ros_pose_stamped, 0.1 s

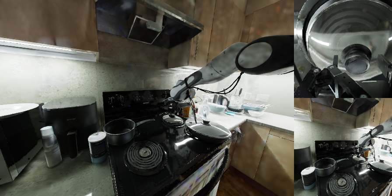R 765 -99 47, 24 -1 -97, -4 100 -2, 69. Camera 164 464 377, 89 -42 -20, -42 -91 2
pose: {position: {x: 0.7651, y: -0.0987, z: 0.0472}, orientation: {x: -0.020, y: 0.993, z: -0.009, w: 0.118}}
gripper: {position: 0.0691}

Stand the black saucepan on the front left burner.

pose: {position: {x: 0.7604, y: -0.0948, z: 0.0823}, orientation: {x: -0.040, y: 0.992, z: -0.001, w: 0.117}}
gripper: {position: 0.0687}
